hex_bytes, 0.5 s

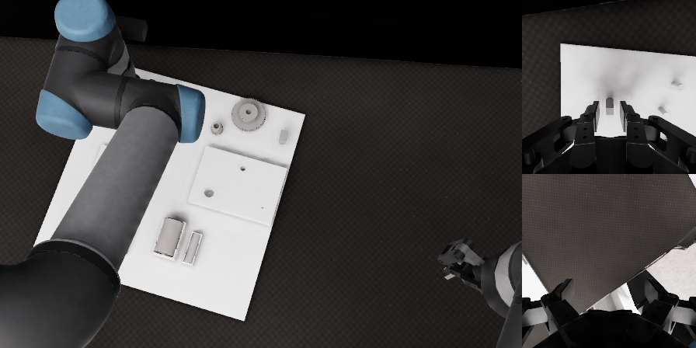R 270 801 80, 1 100 -1, 75 -1 -66, 85. L -242 1072 456, 0 100 0, 98 0 -19, 26. Camera 1111, 0 96 28, 100 0 0

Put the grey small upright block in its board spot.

8008008008008008000027FA7FF8088017F77FBCC2
